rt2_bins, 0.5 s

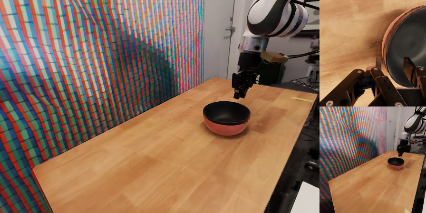R 487 31 118, 4 20 -98, 9 98 20, 35. Camera 193 687 408, 70 -57 -43, -66 -75 -7

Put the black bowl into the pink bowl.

0 128 126 158 128 127 128 102
